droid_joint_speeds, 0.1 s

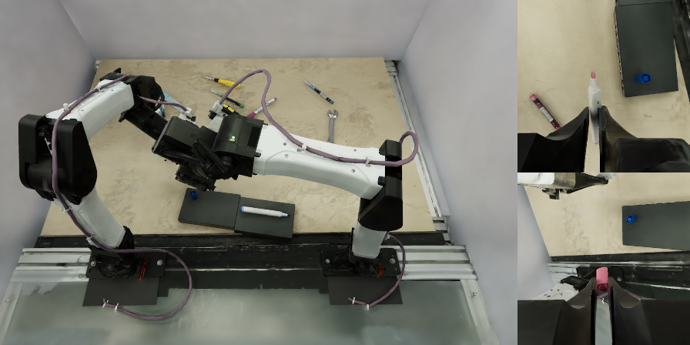R joints 77 101 105 -63 23 90, 130 113 242, 47 37 -80, -20 -84 -51, 11. L joints -11 100 76 -74 44 97, 265 160 112, -23 -67 -70, -96 27 6, 12. Camera -186 -36 830, 49 -1 -87, -1 -100 0

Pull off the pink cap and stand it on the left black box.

[0.05, 0.48, 0.51, -0.29, -0.03, -0.09, 1.00, 0.08, 0.22, 0.20, -0.13, -0.08, 0.13, 1.00]
